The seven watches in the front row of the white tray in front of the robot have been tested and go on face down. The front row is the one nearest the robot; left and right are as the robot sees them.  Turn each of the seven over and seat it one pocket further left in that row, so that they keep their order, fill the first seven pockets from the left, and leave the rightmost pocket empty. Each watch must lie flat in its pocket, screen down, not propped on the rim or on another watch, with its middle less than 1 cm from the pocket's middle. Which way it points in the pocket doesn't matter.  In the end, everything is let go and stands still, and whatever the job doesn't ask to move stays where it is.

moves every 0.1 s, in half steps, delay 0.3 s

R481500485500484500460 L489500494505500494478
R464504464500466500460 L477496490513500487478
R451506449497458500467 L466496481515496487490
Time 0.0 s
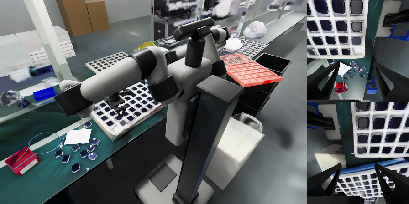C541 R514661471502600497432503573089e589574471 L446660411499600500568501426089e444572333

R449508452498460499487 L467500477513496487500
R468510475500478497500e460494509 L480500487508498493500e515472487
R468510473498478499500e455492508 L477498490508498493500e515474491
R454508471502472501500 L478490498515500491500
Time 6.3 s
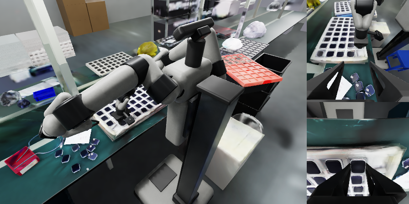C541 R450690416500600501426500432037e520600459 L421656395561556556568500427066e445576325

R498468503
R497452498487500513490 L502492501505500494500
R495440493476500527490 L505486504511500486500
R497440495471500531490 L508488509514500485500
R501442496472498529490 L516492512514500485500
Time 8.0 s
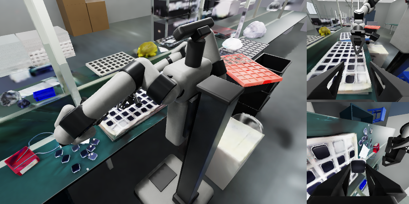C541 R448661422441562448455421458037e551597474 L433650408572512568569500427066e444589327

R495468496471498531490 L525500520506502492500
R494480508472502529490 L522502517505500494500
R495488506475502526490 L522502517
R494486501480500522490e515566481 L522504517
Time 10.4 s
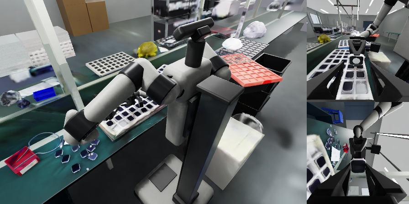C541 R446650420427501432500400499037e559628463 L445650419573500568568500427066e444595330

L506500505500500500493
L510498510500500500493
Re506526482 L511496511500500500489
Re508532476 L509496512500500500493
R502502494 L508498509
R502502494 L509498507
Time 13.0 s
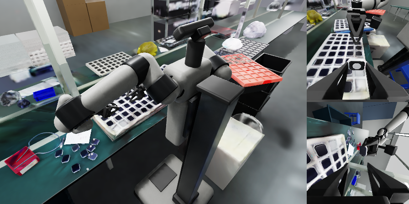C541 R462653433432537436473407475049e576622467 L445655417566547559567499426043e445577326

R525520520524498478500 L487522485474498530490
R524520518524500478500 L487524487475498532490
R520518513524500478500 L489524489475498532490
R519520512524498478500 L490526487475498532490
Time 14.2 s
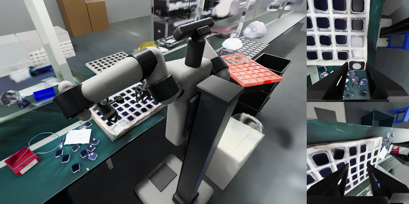C541 R476668441466588468435453440049e577606474 L440673407516598512569498428043e445572330

R496506502523498480500e459500504 L499522502490502513490
R494508508522498479500 L500524500491500508490
R493506512514500488500 L498514499493500505490
R496514515511502489500 L501514496
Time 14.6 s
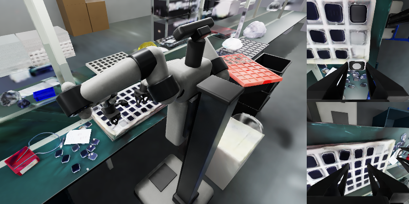C541 R478671439481596481431473433049e571606474 L441677407503600502568500427043e443576336

R501516518514504485500 L502518494
R498514516514502485500 L499520494
R493510515509502492500 L501514496
R495512516508504493500 L498510499
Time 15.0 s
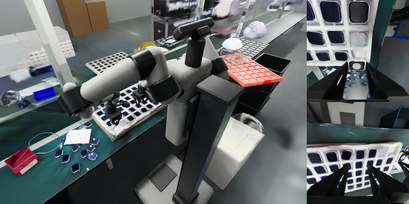C541 R478671438490599490429486431049e566606474 L440680408500600500568500427043e442578338

R499514517509504492500e480486502 L497512500
R498512516510502490500e475482503 L498514499
R491506521509502495500 L498512499
R488504519507502495500 L496510499
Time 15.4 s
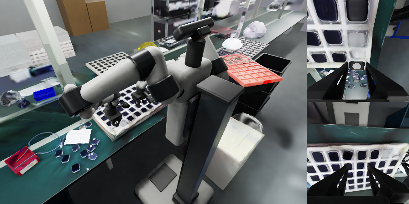C541 R478673438495600495429493430049e563605474 L441682407501600499568498427043e442580339

R496512518506502492500 L497510500
R498510516505504494500e486490502 L497506500
R496508515e490490503 L499504502
R491504518 L496502502
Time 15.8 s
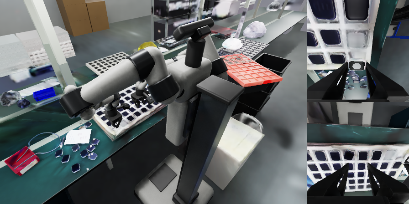C541 R477673438498600499429498430049e560603475 L441684407501600498568498427043e441581339

R490504515 L496502502
R490504515
R495504509
R499504504
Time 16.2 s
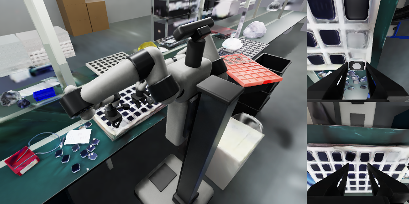C541 R478673439500600500428500430049e558601475 L441684407501600499568498427043e441581339

hold
hold
hold
hold
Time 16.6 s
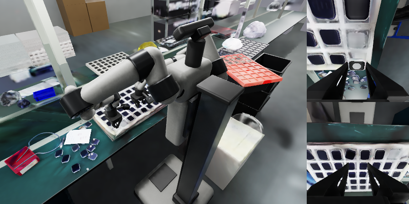C541 R477674440500600501428500431049e558602475 L441684407501600499568499427043e441581339

hold
L503506500
L504510498
L504516498
Re495480503 L501518498
Re492476504 L501518498
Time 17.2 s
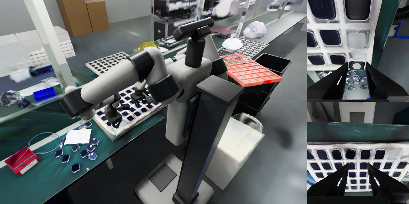C541 R477674441500600500428500431049e558601475 L441685407500600499568499427043e441582340

L503514500
R497496500 L502510501
L500506500
L500504500500498500514
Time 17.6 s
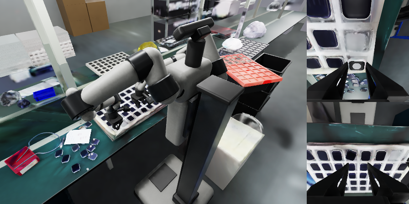C541 R478674440501600501428501430049e558600475 L441688407500600499568499427043e441584340

hold
Re493482502 L502496497
Re493480502 L502492494500498500496
R498500506 L501480493
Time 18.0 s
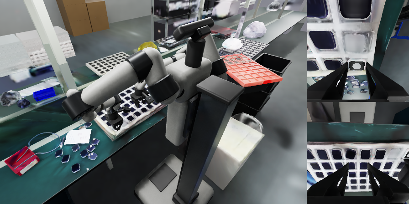C541 R477674441500600501428501431049e557599475 L441690407500600499568499427047e441585340

L502466494
L494450495510498487500
L492444491520500475500
R479500478500498500492 L477444484524496473500
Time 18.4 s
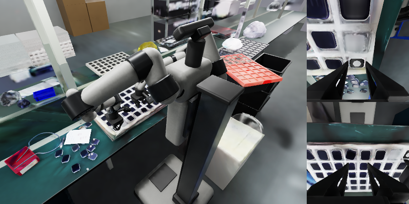C541 R478674440501600501428501431049e556597475 L441686407500600501568501427045e442582338

R456498458500498500492 L478448483522496472500
R467496461500498500495 L484470485512496481500
R470502464e457498490 L486476482512498481523
R466512463e448500485 L492464491521500470523
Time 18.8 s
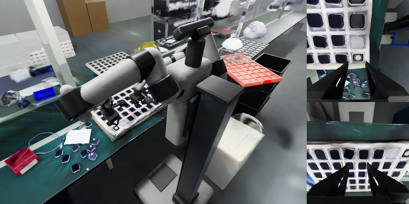C541 R472673437499600501428500431041e553598475 L440675408519596519567502426045e445574330

R456514458 L476456489523498470513
R461514459 L473462486522496472500
R482514478 L491482488510498480500
R495522486e482500491 L492482491513500480500
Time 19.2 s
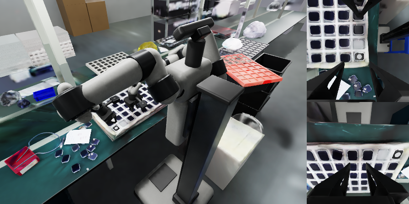C541 R465675429500600500428500431041e544600472 L436668407534588533567502426066e447570326

R496530492e482500491 L491472498521500473500
R497524498 L485482493512498481500
R494512495 L495486491511500483500
R498516499 L500480497516502480500
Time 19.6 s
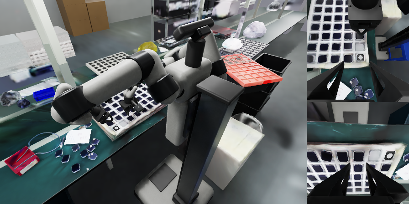C541 R463680426501600501428501431041e538602470 L434662407547576545568501427066e448570324

R502518501 L492482497515500481500
R505514497 L497492495507500488500
R505512497 L504490501506502489500
R502512497 L502486504507502491500
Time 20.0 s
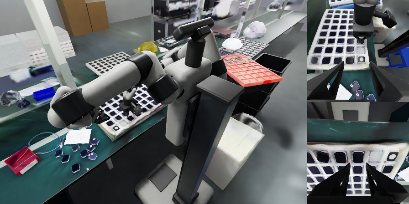C541 R461681427500600501428501431041e537603469 L432659405555565552569501427066e447572324

R504514498 L497486500507500491500
R505514497 L500488500507500491500
R505510497 L501492498503502492500
R505510497 L503496500
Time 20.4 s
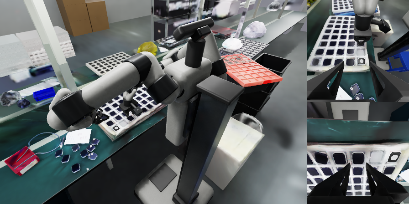C541 R461683427500600501428501431041e537604469 L431657406559559555568501427066e446573325

R504512495 L502496501
R505510497 L502496501
R505506497 L500496500
R504504498 L500496500
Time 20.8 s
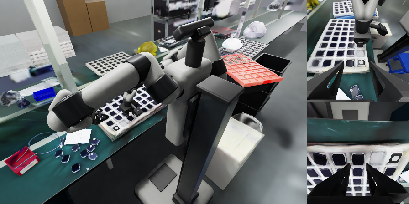C541 R461684427500600501427501431041e537604468 L432657406560557556568500427066e446574325

R504504498
R504504498
R504504498
hold
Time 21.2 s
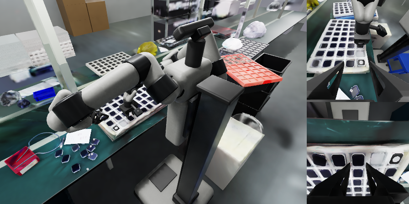C541 R461684427500600501427501431041e537604468 L431657406561557556568500427066e446574325

hold
hold
hold
R502506497
